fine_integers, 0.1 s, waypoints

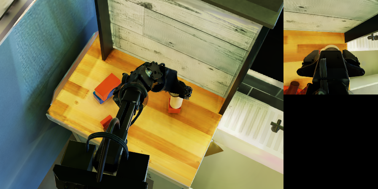R 395 52 124, 47 -29 -84, -3 -95 31, 52. Camera 64 -42 843, 36 19 -91, 48 -88 0
39455,5171,12417,27391,646,6837,5200

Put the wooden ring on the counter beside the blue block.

39678,4721,12461,27409,411,6917,4505
